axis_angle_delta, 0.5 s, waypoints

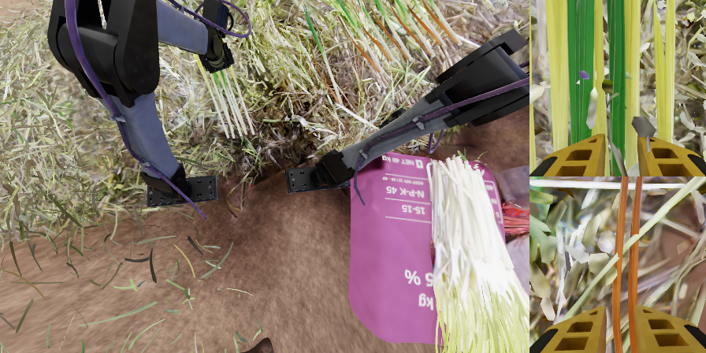R 155 -561 39, 20 -52 -83, -93 -37 0, 15. L 456 81 114, 59 4 -81, 22 -97 12, 18. Camera -83 -2 655, 19 -7 -98, -10 -99 5

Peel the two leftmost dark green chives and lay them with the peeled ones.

right position: 0.2 0.4 11.1; rotation: -0.99 -0.15 -0.03 0.4; gripper: 1.7
left position: -3.2 0.9 8.2; rotation: 0.39 -0.92 0.01 0.2; gripper: 1.9
